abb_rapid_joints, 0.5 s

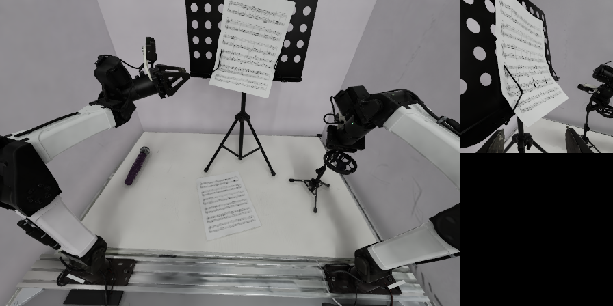R joints 16 81 90 -72 14 26, 320 -350 272, 49 -12 -87, 23 97 0, 35. L joints -15 91 85 26 50 -16, 401 156 481, 39 -90 20, -92 -39 1, 56. Camera -178 1 665, 76 1 -65, 3 -100 1
T_ROB_R: MoveAbsJ [16.4,80.9,90.5,-72.3,14.4,26.5], vmax, fine, tool0;
T_ROB_R: g_MoveTo 34.7;
T_ROB_L: MoveAbsJ [-15.2,91.3,85.5,25.9,50.1,-16.4], vmax, fine, tool0;
T_ROB_L: g_MoveTo 56.2;

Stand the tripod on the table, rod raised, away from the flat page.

T_ROB_R: MoveAbsJ [16.4,81.4,89.9,-73.5,14.8,27.2], vmax, fine, tool0;
T_ROB_R: g_MoveTo 0.0;
T_ROB_L: MoveAbsJ [-14.9,90.5,85.7,26.8,50.1,-16.9], vmax, fine, tool0;
T_ROB_L: g_MoveTo 56.0;
